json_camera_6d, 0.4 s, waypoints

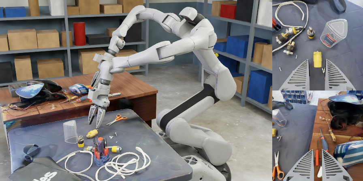R -286 -34 2081, -47 88 -2, -56 -28 78, 23. L -241 192 1761, -26 96 12, -79 -29 55, 52. Camera 864, 0 -94 -34
{"right": {"position": [-0.286, -0.034, 2.081], "rotation": [-0.684, -0.382, -0.621, -0.555, -0.279, 0.784], "gripper": 0.023}, "left": {"position": [-0.241, 0.192, 1.761], "rotation": [-0.559, -0.052, -0.827, -0.785, -0.286, 0.549], "gripper": 0.052}}

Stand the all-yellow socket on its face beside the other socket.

{"right": {"position": [-0.286, -0.035, 2.081], "rotation": [-0.685, -0.381, -0.621, -0.555, -0.280, 0.783], "gripper": 0.025}, "left": {"position": [-0.256, 0.247, 1.769], "rotation": [-0.535, -0.054, -0.843, -0.806, -0.267, 0.529], "gripper": 0.051}}
